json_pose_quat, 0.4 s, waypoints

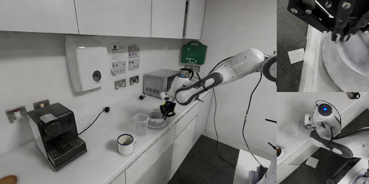R 637 -1 75, 27 7 -96, 96 6 28, 6. Camera 228 773 601, 61 -71 -35, -76 -65 0
{"arm": {"position": [0.637, -0.001, 0.075], "rotation": [0.078, 0.677, 0.722, 0.119], "gripper": 0.006}}

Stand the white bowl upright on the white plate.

{"arm": {"position": [0.654, -0.008, 0.062], "rotation": [0.102, 0.674, 0.722, 0.119], "gripper": 0.000}}
